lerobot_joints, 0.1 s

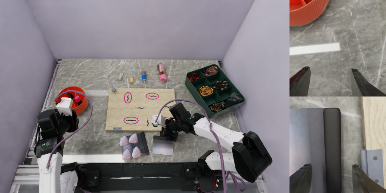R joints 31 71 34 -27 -27 -42, 178 -129 55, 9 59 -80, 98 -18 -2, 43. L joints 11 39 34 -30 18 12, 242 311 172, 83 -14 -54, -16 -99 0, 42. Camera -152 30 972, 53 -7 -85, -8 -100 3
{"right_j1.pos": 31.1, "right_j2.pos": 71.5, "right_j3.pos": 33.9, "right_j4.pos": -27.1, "right_j5.pos": -26.5, "right_j6.pos": -41.8, "right_grip.pos": 50, "left_j1.pos": 11.1, "left_j2.pos": 39.3, "left_j3.pos": 34.4, "left_j4.pos": -30.1, "left_j5.pos": 17.6, "left_j6.pos": 11.6, "left_grip.pos": 49}

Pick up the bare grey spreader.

{"right_j1.pos": 31.2, "right_j2.pos": 71.8, "right_j3.pos": 33.6, "right_j4.pos": -26.6, "right_j5.pos": -26.4, "right_j6.pos": -41.6, "right_grip.pos": 50, "left_j1.pos": 11.1, "left_j2.pos": 39.3, "left_j3.pos": 34.4, "left_j4.pos": -30.1, "left_j5.pos": 17.6, "left_j6.pos": 11.6, "left_grip.pos": 51}
